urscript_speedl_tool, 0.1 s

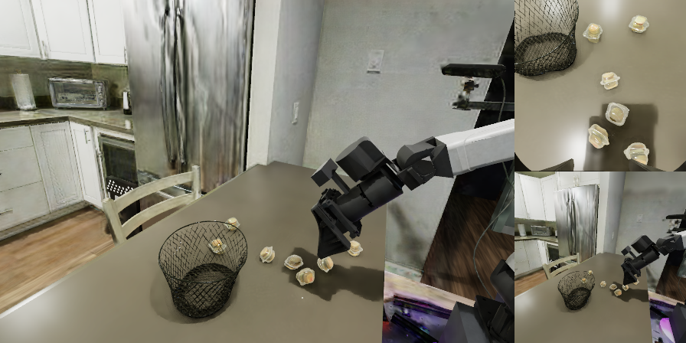R 173 335 465, -58 77 28, 44 1 90, 62. Camera 444, 2 35 94, 100 -7 0

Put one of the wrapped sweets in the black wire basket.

speedl(in_tool([-0.009, -0.003, 0.017, 0.00, 0.00, 0.00]), a=5)
rq_move(41)
